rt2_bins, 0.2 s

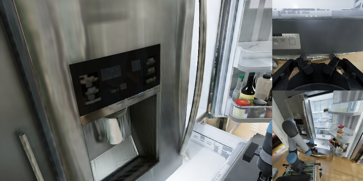R 312 -128 -58, -1 0 -100, 0 -100 0, 85. Camera 276 540 617, 66 -61 -43, -69 -72 -5

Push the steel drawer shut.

0 137 128 128 128 128 128 0
